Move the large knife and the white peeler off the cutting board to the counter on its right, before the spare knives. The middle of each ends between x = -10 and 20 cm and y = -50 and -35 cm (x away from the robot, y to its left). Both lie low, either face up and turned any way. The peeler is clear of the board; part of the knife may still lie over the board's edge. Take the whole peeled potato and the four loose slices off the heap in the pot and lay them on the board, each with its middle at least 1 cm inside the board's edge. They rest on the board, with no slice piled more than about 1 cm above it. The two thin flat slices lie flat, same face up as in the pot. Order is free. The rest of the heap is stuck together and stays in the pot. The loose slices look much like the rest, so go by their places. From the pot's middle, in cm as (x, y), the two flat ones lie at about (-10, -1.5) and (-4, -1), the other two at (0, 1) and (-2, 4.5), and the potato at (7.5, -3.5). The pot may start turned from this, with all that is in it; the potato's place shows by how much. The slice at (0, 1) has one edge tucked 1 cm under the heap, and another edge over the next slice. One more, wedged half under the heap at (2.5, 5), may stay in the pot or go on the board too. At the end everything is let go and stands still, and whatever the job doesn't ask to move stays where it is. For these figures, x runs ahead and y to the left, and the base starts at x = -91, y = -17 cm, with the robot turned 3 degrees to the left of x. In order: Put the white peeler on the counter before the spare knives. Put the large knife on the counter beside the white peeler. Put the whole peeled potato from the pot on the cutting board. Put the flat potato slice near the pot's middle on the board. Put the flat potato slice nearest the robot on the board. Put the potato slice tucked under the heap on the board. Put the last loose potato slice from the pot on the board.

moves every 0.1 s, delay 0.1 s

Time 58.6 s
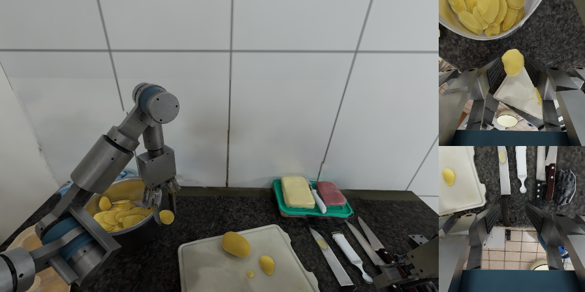C530 R597629317500597526600499502052e640603302 L463630361498600499569502573045e425588318 E500530

L554577472500502498490e522549471
L536547478e514530479
L515518490e506512491
L503504498
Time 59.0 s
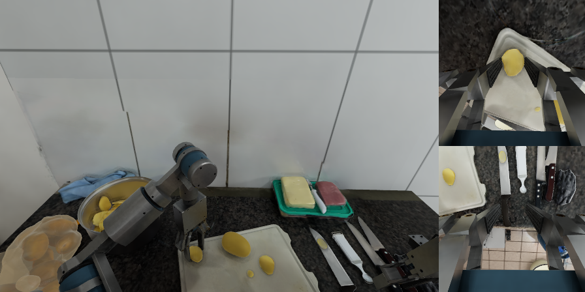C530 R597629317500597526600499502052e640603302 L481656353500600499570501571045e433605309 E500530

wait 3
L500502500
L499503500500501500490
L499504500e487497507
L500504500e483494510
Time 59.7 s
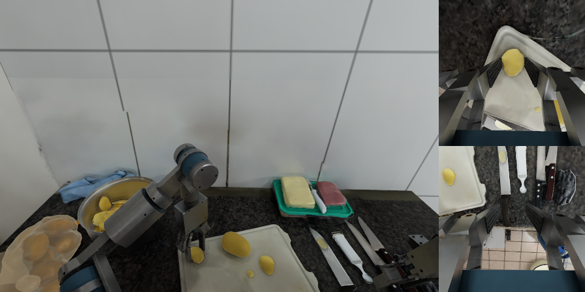C530 R597629317500597526600499502052e640603302 L482657352500600499570501571045e433605309 E500530

L499503501
L499503500
L500504500
L500504500e486493509
